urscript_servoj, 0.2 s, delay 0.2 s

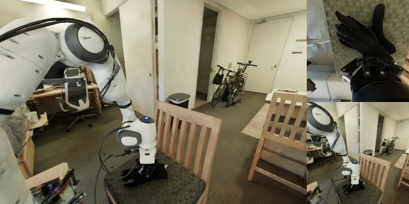R joints 20 42 -11 -132 53 169 46, 452 -9 52, -2 1 -100, 100 9 -2, 9. Camera 162 -405 658, 61 71 -34, 75 -66 -3
servoj([0.3458, 0.7374, -0.1999, -2.3074, 0.9167, 2.9560, 0.7978])
rq_move(229)

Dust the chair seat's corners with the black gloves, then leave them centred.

servoj([0.3051, 0.7330, -0.1809, -2.3236, 0.9312, 2.9985, 0.7412])
rq_move(254)
